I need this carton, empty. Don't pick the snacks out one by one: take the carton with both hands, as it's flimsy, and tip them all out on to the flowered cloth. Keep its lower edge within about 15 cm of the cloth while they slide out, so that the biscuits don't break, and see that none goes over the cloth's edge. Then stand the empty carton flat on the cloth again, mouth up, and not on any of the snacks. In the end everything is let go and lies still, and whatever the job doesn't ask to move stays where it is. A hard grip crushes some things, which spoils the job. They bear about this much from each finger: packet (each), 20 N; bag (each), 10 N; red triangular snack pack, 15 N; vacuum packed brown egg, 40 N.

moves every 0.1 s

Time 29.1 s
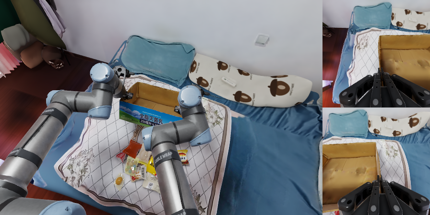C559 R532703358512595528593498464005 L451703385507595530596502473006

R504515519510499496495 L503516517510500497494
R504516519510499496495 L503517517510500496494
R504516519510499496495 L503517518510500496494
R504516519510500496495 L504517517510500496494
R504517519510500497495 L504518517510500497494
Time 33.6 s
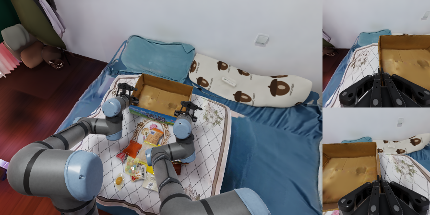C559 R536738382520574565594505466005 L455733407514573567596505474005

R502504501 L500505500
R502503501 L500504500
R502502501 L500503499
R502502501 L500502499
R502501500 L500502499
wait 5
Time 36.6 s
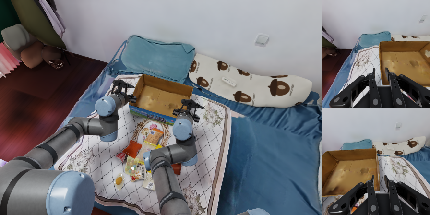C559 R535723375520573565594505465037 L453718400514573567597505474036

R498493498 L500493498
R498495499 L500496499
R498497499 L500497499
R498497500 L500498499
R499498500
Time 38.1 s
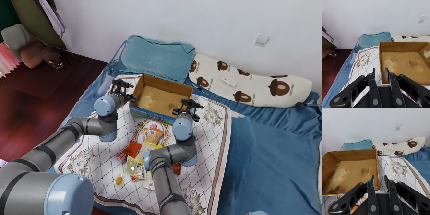C559 R534721375520573565594505466037 L453717400514573567596505474036

hold
hold
hold
hold
hold
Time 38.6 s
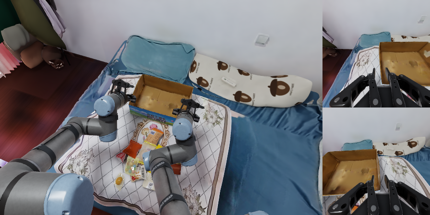C559 R534721375520573565594505466037 L453717400514573567596505474036

done
